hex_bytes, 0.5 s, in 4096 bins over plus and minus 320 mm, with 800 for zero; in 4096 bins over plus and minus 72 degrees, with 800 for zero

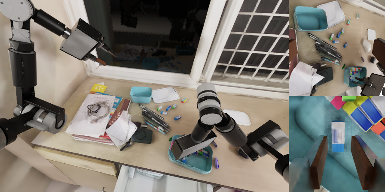R 171 584 248, -2 100 7, 93 -1 37, 23. L -152 289 533, 66 70 26, 75 -63 -22, 74. Base. Camera 629, 0 69 72, 100 0 0

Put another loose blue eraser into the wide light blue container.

8137FD7298038057FEB4B800800800800800800000802801800
